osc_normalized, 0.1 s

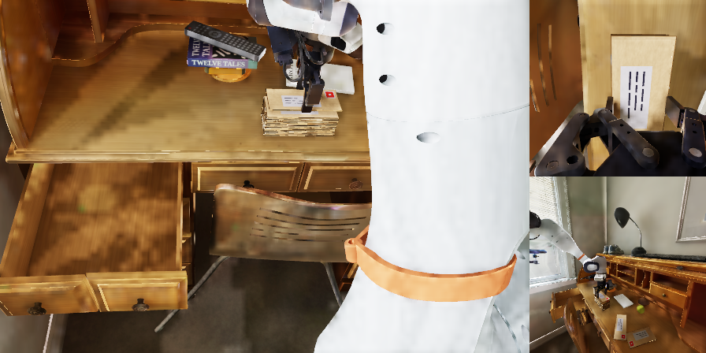R 603 -161 81, -1 0 -100, 98 -21 0, 69. Camera -70 233 713, 58 -29 -76, -32 -94 11

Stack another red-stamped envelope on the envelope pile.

[0.000, 0.009, -0.021, 0.000, 0.000, 0.000, 0.09]
